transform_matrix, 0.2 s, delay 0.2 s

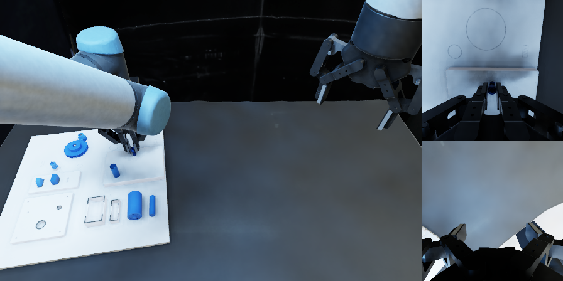R 337 -255 314, 0 1 -100, -67 -74 -1, 85. L 518 158 58, -1 0 -100, 12 -99 -1, 12. Camera 22 -30 597, 68 -2 -73, -5 -100 -1
right matrix: 0.743 -0.669 0.004 0.337 -0.669 -0.743 0.008 -0.255 -0.003 -0.009 -1.000 0.314; gripper: 0.085
left matrix: 0.993 0.116 -0.010 0.518 0.116 -0.993 0.004 0.158 -0.010 -0.005 -1.000 0.058; gripper: 0.012

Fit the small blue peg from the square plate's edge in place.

left matrix: 0.994 0.114 0.003 0.520 0.114 -0.994 0.002 0.157 0.003 -0.002 -1.000 0.066; gripper: 0.000
